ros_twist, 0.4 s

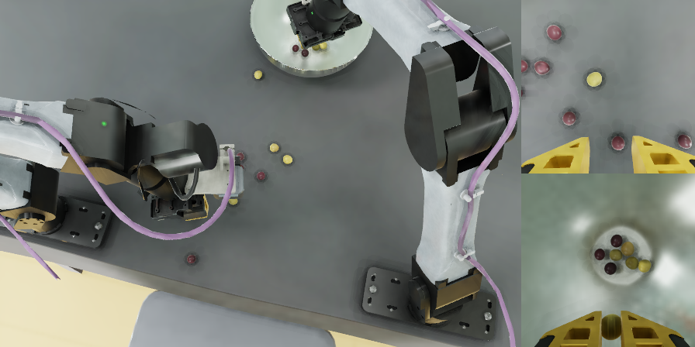R 382 -47 91, 23 16 -96, 57 -82 0, 8. L 69 63 77, 11 -38 -92, -96 -27 0, 23. Camera -157 -78 858, 34 7 -94, 23 -97 0

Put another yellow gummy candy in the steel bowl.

right_twist: {linear: {x: 0.032, y: 0.018, z: -0.095}, angular: {x: -0.10, y: 0.16, z: 0.00}}
right_gripper: {position: 0.003}
left_twist: {linear: {x: -0.011, y: 0.021, z: -0.078}, angular: {x: 0.31, y: 0.08, z: -0.03}}
left_gripper: {position: 0.024}
